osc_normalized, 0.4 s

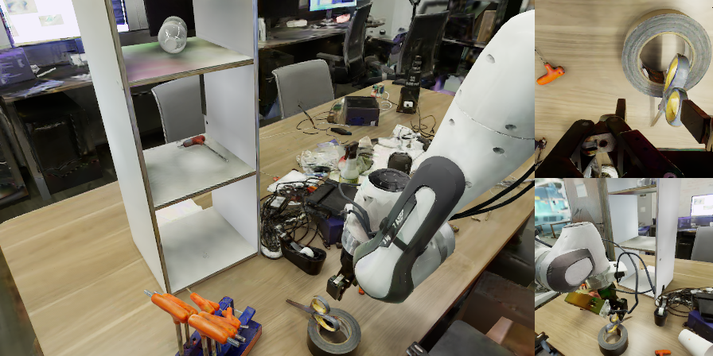R 396 -73 171, 18 -7 -98, -4 100 -8, 51. Camera 61 432 836, 65 -54 -53, -63 -77 0

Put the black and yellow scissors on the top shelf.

[-0.038, 0.118, -0.023, 0.061, -0.005, -0.041, -0.30]
